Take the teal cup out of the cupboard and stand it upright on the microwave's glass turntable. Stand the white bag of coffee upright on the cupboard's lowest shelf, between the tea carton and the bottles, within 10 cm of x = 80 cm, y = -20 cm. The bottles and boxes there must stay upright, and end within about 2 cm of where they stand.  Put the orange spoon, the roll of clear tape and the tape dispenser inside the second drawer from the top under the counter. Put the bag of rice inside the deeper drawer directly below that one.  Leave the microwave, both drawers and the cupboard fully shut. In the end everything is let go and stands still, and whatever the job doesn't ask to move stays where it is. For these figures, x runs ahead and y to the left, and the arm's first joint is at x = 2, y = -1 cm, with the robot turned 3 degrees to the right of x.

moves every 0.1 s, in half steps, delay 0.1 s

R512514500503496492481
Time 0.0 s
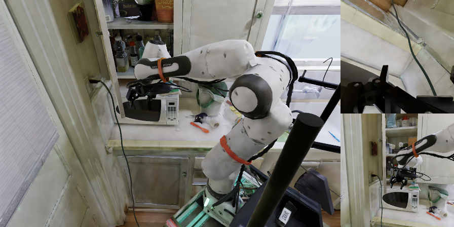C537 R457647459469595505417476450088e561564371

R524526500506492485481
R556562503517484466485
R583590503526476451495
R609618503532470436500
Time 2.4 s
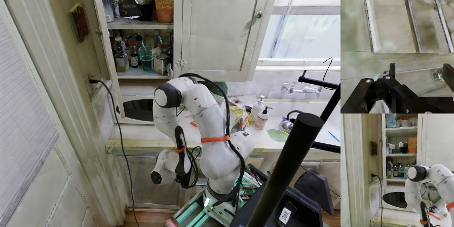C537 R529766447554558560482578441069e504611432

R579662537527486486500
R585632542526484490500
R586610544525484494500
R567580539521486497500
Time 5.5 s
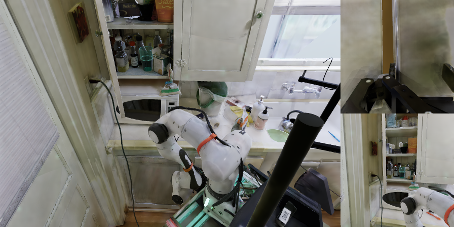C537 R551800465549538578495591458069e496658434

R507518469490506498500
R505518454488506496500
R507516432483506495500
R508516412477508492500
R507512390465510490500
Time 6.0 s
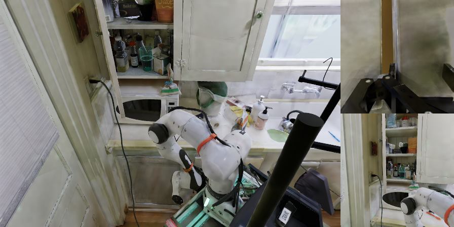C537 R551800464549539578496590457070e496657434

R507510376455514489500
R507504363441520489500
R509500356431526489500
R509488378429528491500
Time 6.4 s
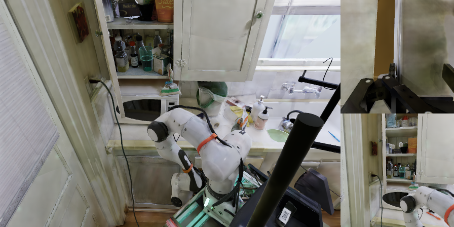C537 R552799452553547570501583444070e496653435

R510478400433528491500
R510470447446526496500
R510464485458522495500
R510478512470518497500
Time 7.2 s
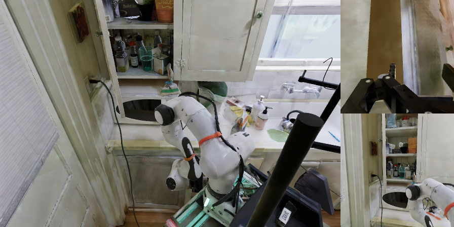C537 R553797449562563547496563422070e505640443

R499534445478512499500
R497520417472514500500
R492506399467518501500
R490500361455524503500
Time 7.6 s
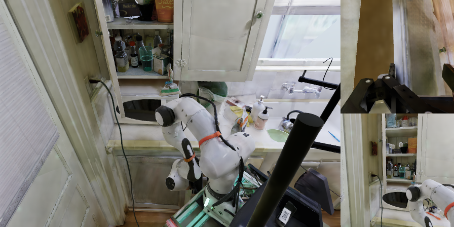C537 R553800446564564543495559419070e506642444

R486496330443532505500
R484492317438538506500
R482488317436542508500
R482488341444540509500
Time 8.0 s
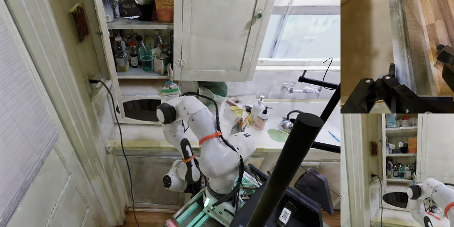C537 R552799427568570521485541410070e509640446

R484486368452538509500
R487486405465530507500
R488486433475522504500
R489488456483514503500
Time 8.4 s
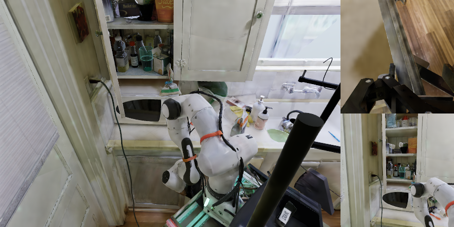C537 R552798413568573500473525407070e515639449

R489488468487510504500
R489490470487508504500
R489490470489508504500
R489490470489508504500
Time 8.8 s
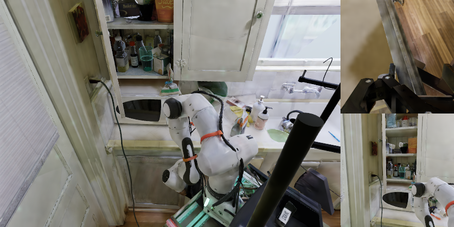C537 R552798413568573498472524407070e516639450

R488490474489508504500
R489490478491506503500
R489490478493506503500
R491492478495504503500
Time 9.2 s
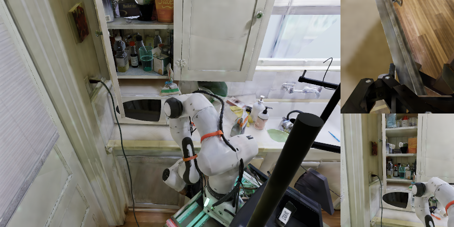C537 R551798412568573495470521407070e517639451

R491492478
R491492478
R491492478
R491492478
R491492478
R491492478
R491492478
R488480484
R488468488495500503500
R484438501496498501500
R482408513
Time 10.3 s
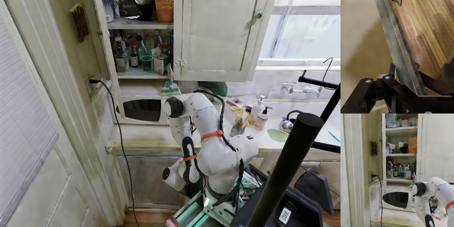C537 R551797412567574494470520407070e518637451

R482370536512506498471
R488346561529512496471
R496328587554528494475
R503316598572540493485
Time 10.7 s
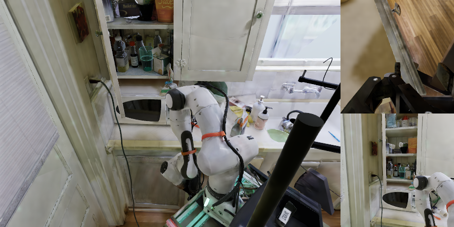C537 R548784413567574493465523409052e519623448

R507312598582554495494
R509312595586562495500
R508324588583568499500
R510338580579570502500
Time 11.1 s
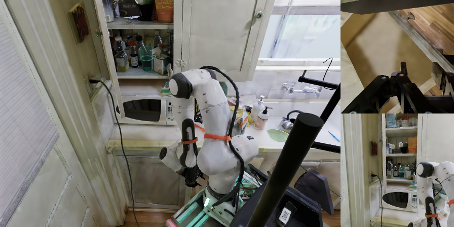C537 R547762425567575499442550436041e524598437

R510348577576576506500
R512356575573582510500
R511364575571588513500
R508370576568590517500
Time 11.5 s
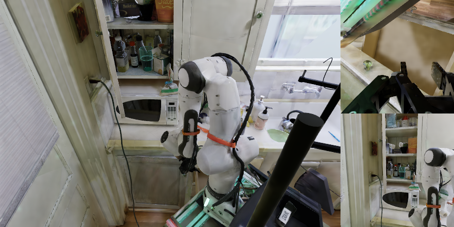C537 R547743434564577498424563483041e533579421

R507382574563594522500
R505392574558596527500
R505408570552596530500
R506422568548596532500
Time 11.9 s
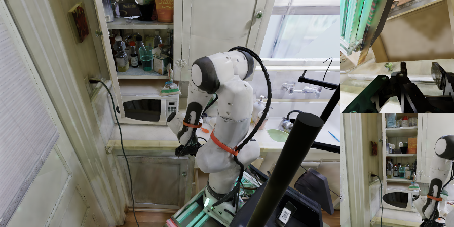C537 R547729444553585492423551538041e543569404

R505434570542598531500
R503444573536602530500
R501452581530604529500
R502458591526604530500
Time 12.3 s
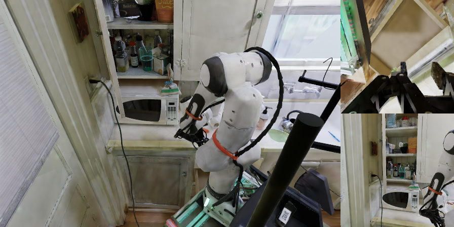C537 R548720453532594487448529580041e549565394

R502466602524602530500
R503474608522600530500
R504480614521600532500
R505488622519600533500
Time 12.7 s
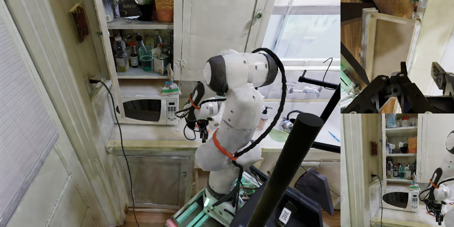C537 R548715466507599489493512599041e552565393

R506496629519598533500
R507502633519596531500
R508508631520588529500
R508510629520582525500
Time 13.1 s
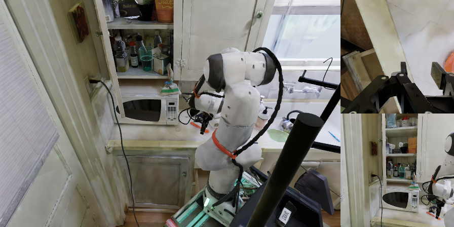C537 R550713483485599503542503591041e552566399

R506512618519568521500
R503510608518556515500
R496508588515540510500
R491506571511528508500
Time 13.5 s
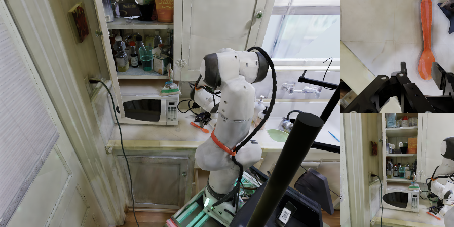C537 R553714497479596521573501568041e551569407

R486504552507514505500
R486502538506506503500
R485498530
R484496526
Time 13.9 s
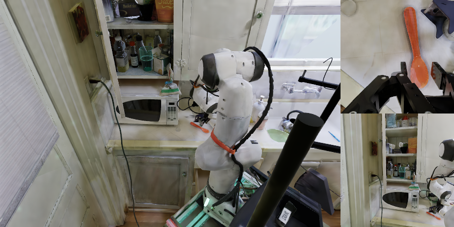C537 R554715501480594526580500560041e550570411

R484496526
R484496524
R484498522
R490500515
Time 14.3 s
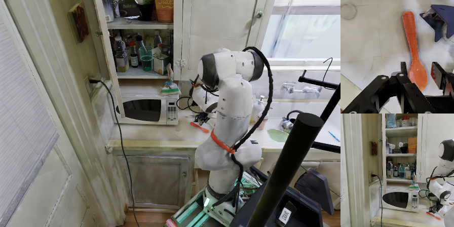C537 R552715504480594527579499561041e550571411

R495502507
hold
hold
R499498496
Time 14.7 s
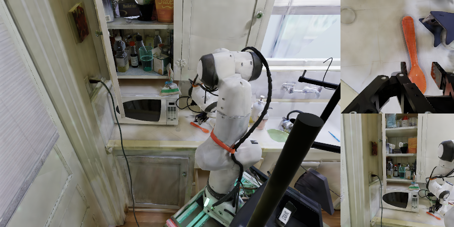C537 R552715505480594527579499561041e550571412

R499498496
R497498495
R497498495
R497498495
R497498495
R498498498
R498498498
R498496498
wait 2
R498506502
R497514506
R492536513
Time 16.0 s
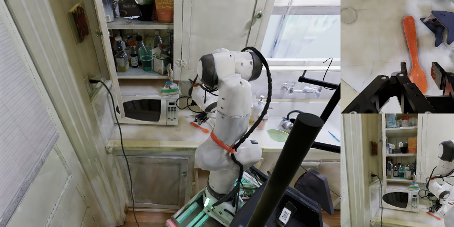C537 R552715505479594527579500561041e549571413

R489558520
R489576529498502500500
R492588535
R498582536
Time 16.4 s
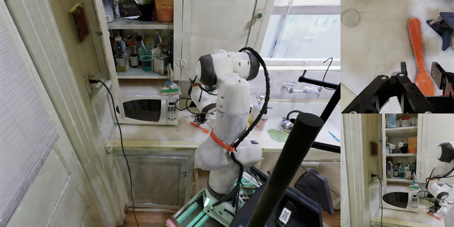C537 R549720505476593527579502561041e549574417

R503572533499502494500
R508556528501502492500
R508542524501502492500
R509528518501502492500
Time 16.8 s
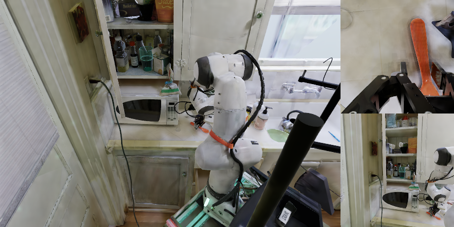C537 R547729508475593526579504561041e548579425

R512520514501502492500
R512516512501502492460
R513514510501502492460
R513514508501504492462
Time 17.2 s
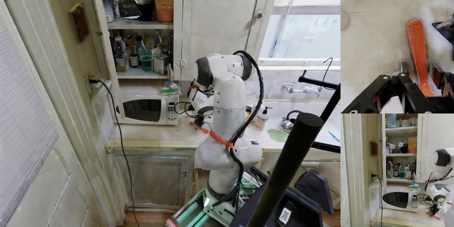C537 R547730509475593526579504562033e548580427

R513514508501504492472
R509514506501502494481
R508514503499502494484
R508514501499500496484
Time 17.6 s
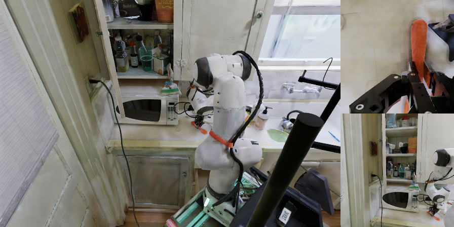C537 R547730510478594527579501561016e547580427

R506514499498500498484
R507514497
R507514497
R507514497
R507514497
R507514497
R507514497
R507514497
R507514497
R507514497
R507514497
R507514497
R505514497
R505514497
R505514497
R505514497
R505514497
R505514497
R507504495
R507494493
R510472487
R511448481496498497490
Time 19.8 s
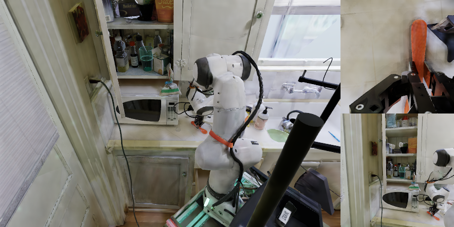C537 R548730511478594528579500561016e547580427

R510428459492486497490
R500412433488476496490
R486412395482460497490
R477416363476450496490
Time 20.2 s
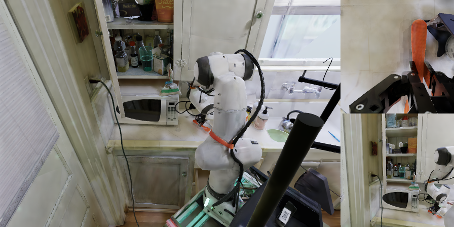C537 R551724509481595524574498568016e548577422

R476426330471438491490
R477434310467430489490
R479446302466422485490
R481454303464420482490
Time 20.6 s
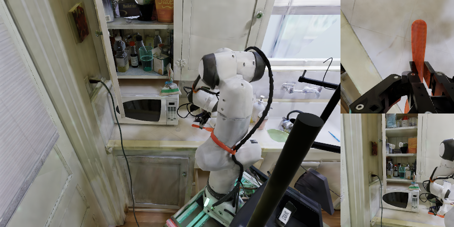C537 R550716492482598506547503588016e551569408

R485472313465414476490
R490486322466410470490
R496510335468406460490
R502526344469404455490
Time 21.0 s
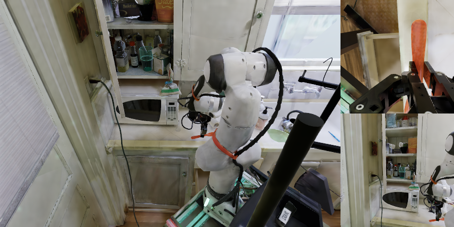C537 R547714469497599485505515599016e552566396

R512552350470404447490
R519568353471404441490
R526584371472408445490
R530596389474412449490
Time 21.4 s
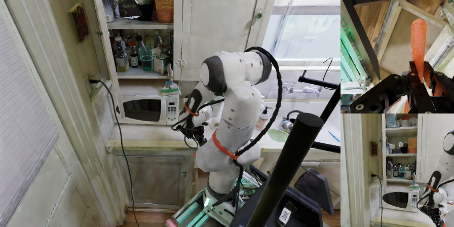C537 R547724447535591479457535583016e547567399

R535602418470410459490
R536608439467406464490
R536608463462402470490
R533608483460398473490
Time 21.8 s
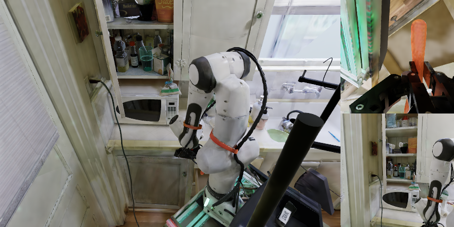C537 R551739435558580488432556547016e538575415

R532606501459400475490
R537602512459400477490
R547604526459400475490
R557606535460398473490
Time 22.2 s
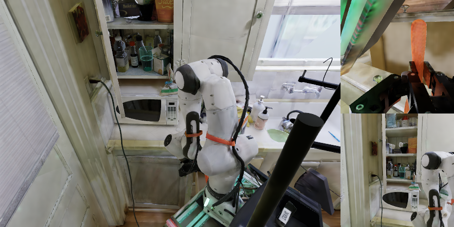C537 R552755432566575502425566496016e526590430

R566614545462404474490
R569622549464412474490
R574626556473430480490
R575626560480442483490
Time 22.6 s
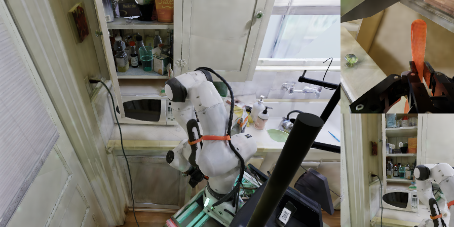C537 R559772434568572515441566453016e518609441

R571618562487454490490
R563610561492460497490
R554604557493460505490
R546600554494460513490
